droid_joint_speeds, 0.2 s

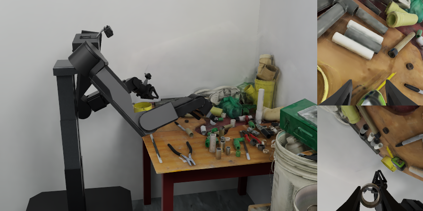R joints -42 18 27 -71 -114 -58 69, 510 -63 149, -1 93 -36, -63 -28 -72, 25. L joints -9 -1 -9 125 1 46 -58, 345 244 111, 76 24 -61, 52 -78 35, 42. Camera 84 -1758 797, 13 93 -34, 99 -14 0

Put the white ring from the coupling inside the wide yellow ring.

[0.38, -0.42, -0.64, -0.09, -0.49, -0.43, -0.24, 0.80, 0.16, -0.13, 0.00, -0.04, 1.33, -0.53, 0.78, 0.57]
